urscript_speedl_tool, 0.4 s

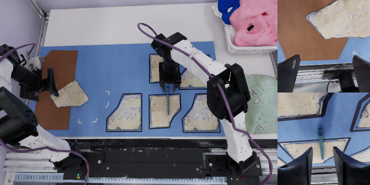R 77 813 302, 0 99 -13, 100 -1 -2, 34. L -441 763 265, 14 99 0, 98 -14 16, 88. Camera 849, -6 94 33, 100 7 0

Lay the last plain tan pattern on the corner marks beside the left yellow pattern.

speedl(in_tool([0.000, 0.000, 0.000, 0.00, 0.00, 0.00]), a=5) # right
rq_move(157) # right
speedl(in_tool([-0.001, -0.001, 0.009, -0.21, 0.16, 0.70]), a=5) # left
rq_move(1) # left
